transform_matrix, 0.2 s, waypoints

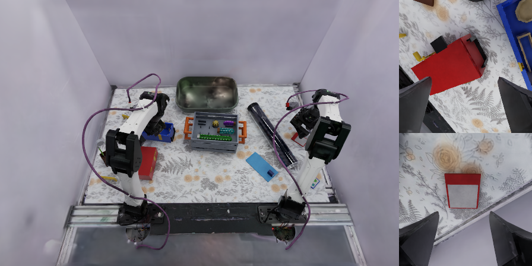R 383 -471 67, 12 15 -98, 72 -69 -1, 71. L 314 289 131, 2 51 -86, 75 -57 -32, 93. Camera -196 38 975, 54 1 -84, 0 -100 -1
right matrix: 0.680 0.723 0.120 0.383 0.708 -0.691 0.147 -0.471 0.189 -0.015 -0.982 0.067; gripper: 0.071
left matrix: 0.657 0.754 0.025 0.314 0.638 -0.573 0.515 0.289 0.402 -0.322 -0.857 0.131; gripper: 0.093

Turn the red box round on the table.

right matrix: 0.687 0.719 0.106 0.378 0.708 -0.695 0.123 -0.474 0.163 -0.010 -0.987 0.071; gripper: 0.072
left matrix: 0.872 0.484 0.067 0.274 0.448 -0.847 0.287 0.289 0.196 -0.220 -0.956 0.141; gripper: 0.094
